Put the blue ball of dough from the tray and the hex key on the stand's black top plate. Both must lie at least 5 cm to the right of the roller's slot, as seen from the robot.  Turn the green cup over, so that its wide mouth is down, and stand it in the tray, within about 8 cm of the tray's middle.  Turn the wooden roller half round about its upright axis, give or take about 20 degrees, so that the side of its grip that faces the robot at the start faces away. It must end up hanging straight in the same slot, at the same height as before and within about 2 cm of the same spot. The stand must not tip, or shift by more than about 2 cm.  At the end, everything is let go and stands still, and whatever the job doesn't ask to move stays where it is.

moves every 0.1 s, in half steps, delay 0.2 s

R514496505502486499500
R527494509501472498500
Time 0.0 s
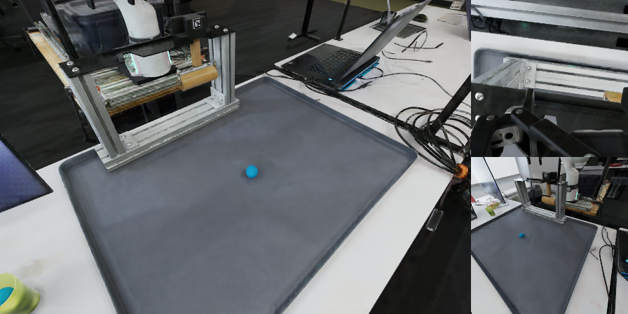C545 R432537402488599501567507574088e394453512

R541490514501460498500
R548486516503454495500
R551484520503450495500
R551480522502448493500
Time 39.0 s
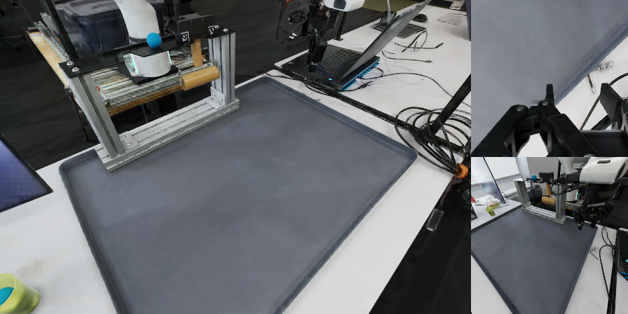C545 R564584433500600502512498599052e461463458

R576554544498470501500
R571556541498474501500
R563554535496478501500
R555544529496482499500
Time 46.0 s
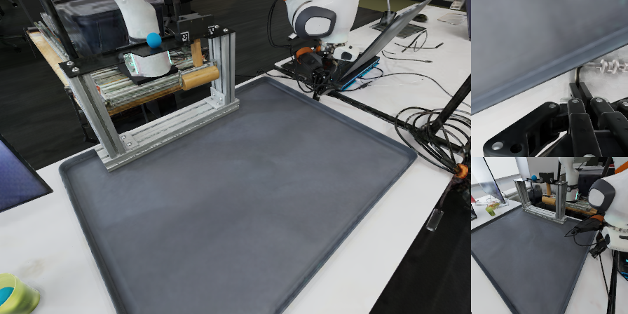C545 R581619444501600499476501597006e481486453

R419352461503522505494
R392380460503524505494
R379410464502526508494
R376430471502526508494
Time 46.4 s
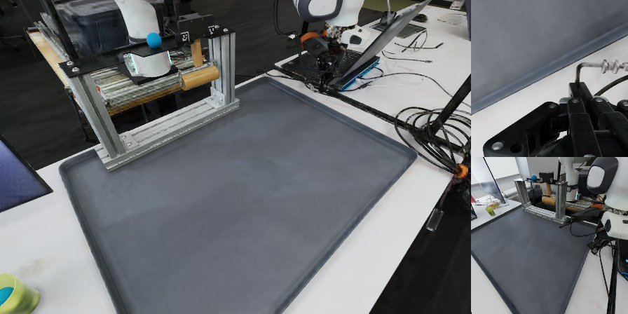C545 R578603435503600499483501599006e475479453

R405448492503520505494
R411448490503522503494
R412446488503524503494
R406442479502526501494
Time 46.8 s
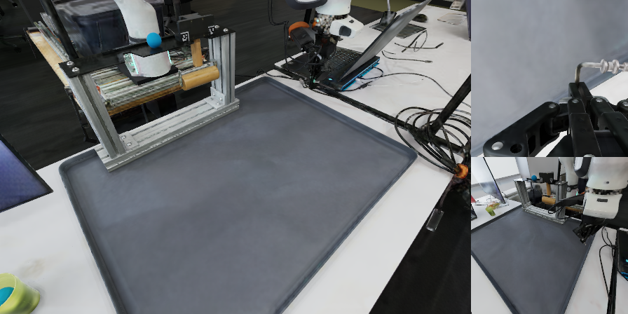C545 R566597429500600500492500600006e466469453

R424450485500522500494
R421448482500522500494
R418448480500524500494
R411444476500526500494
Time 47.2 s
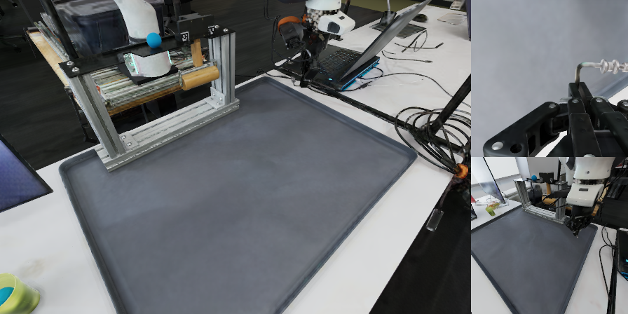C545 R557593424500600501500499600006e461465453

R426450484499522498494
R423450483499522498494
R419448484499524498494
R411446478500526500494
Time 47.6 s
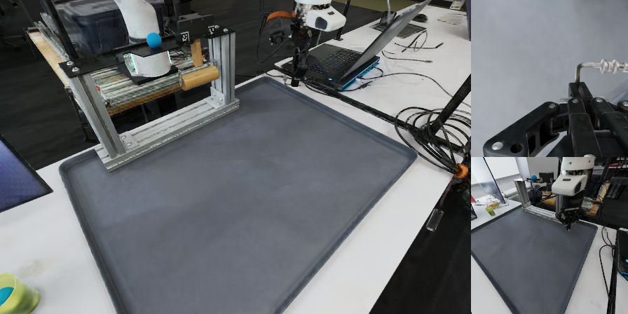C545 R547589417500600500511500599006e454460455

R428452486500522500494
R426452484500522500494
R421450484500522500494
R411448478500526500494
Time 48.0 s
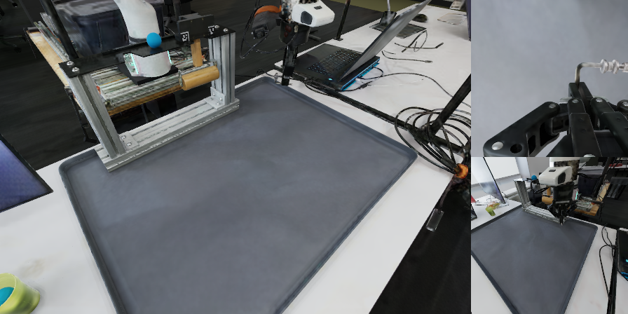C545 R538585411500600500520500598006e448456458

R427454488500520500494
R425452489502520499494
R422452487502522499494
R412448482502524501494
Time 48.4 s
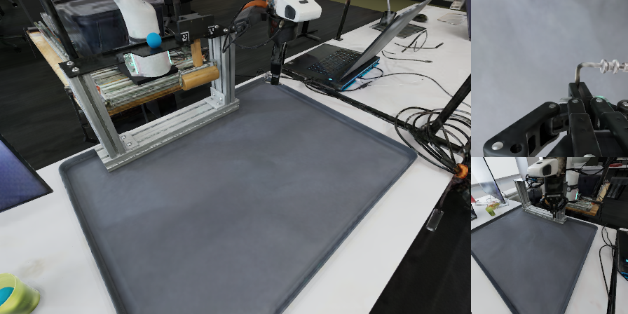C545 R529581405500600499530500595006e443453460

R427454490502518501494
R423454491502518501494
R419452492504520501494
R410448487505522503494
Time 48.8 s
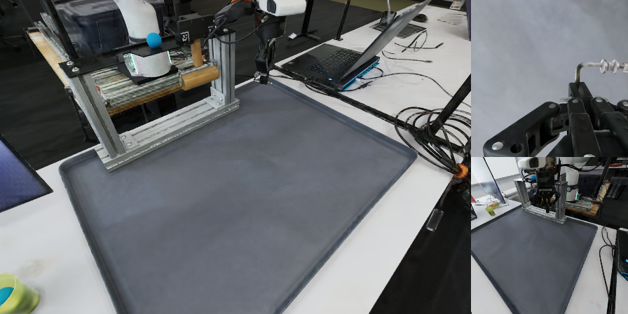C545 R520577398501600499539501592006e438451463

R426454495505516503494
R426454495505516503494
R424454493504518501494
R416450487504522501494
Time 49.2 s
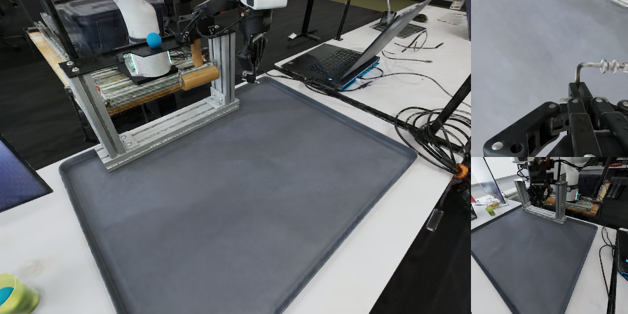C545 R510573392501600498547501588006e434449465

R431456497504518501494
R429456496504518501494
R427454497504518501494
R419452490506522500494
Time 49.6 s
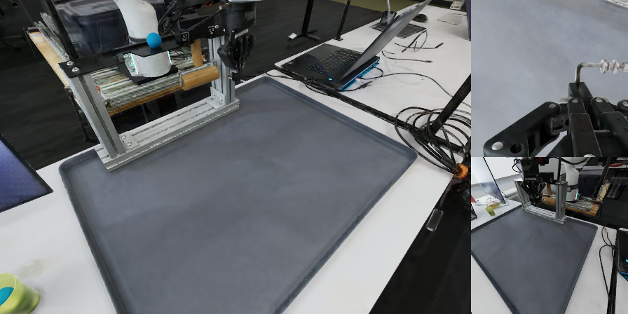C545 R501569386501600498555501583006e431448467

R434458499506518500494
R433456497506518500494
R431456496506518500494
R425452489506522500494
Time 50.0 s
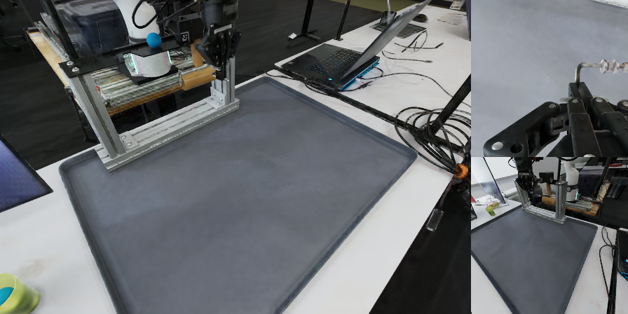C545 R491565380500600498563501578006e428447469

R441456497506518498494
R439454497504520499494
R437452496506520498494
R428448492506524498494
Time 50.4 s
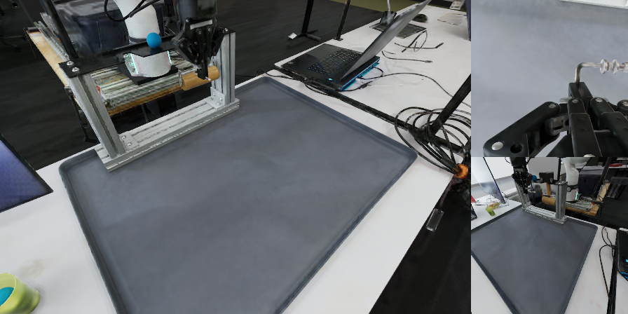C545 R481562375500600498569502572006e425446470

R444456498506520498494
R442454499506522498494
R438452500506524500494
R427450497506528500494
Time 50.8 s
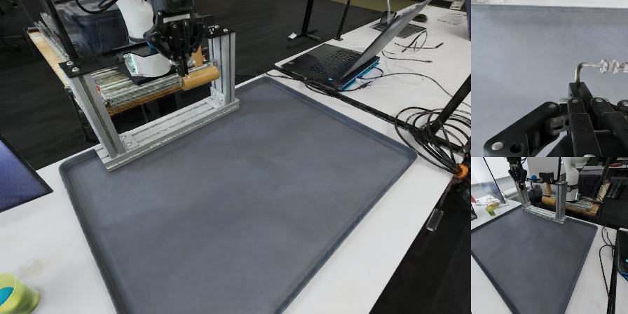C545 R471558370500600498576501565006e423446472

R445454502506524498494
R439454506504522499494
R435454511504522499494
R423452512506524500494
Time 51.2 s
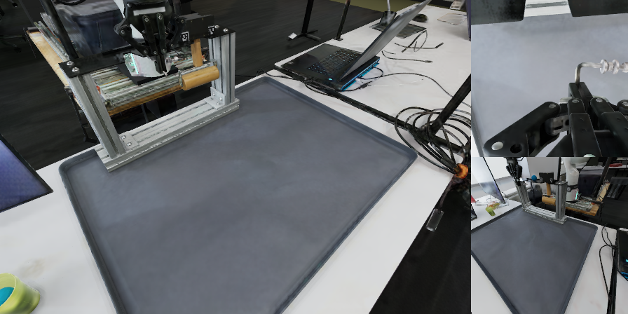C545 R460555367500600498582501557006e420446473

R440458516506518500494
R435458521504520501494
R430458527504520501494
R419456530504524501494
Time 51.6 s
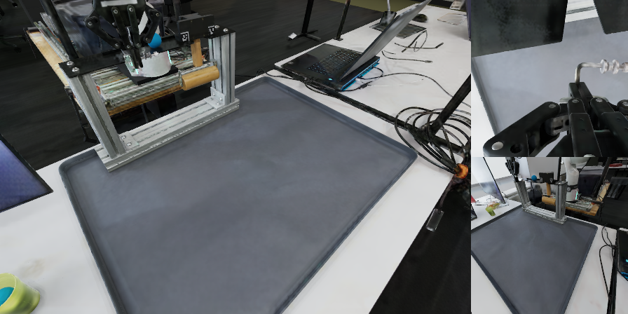C545 R450551365501600498587500550006e418445476

R436462531504520501494
R431466537504522501494
R430470541502524501494
R426474542503526503494
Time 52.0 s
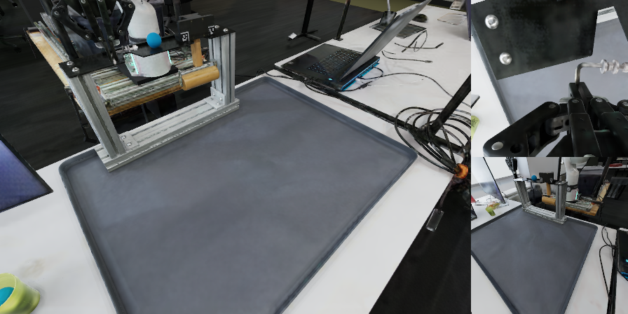C545 R439547365501600499591499542006e416445478

R447478541503520503494
R457490540504514501494
R465498540504510501494
R467504538504508501494
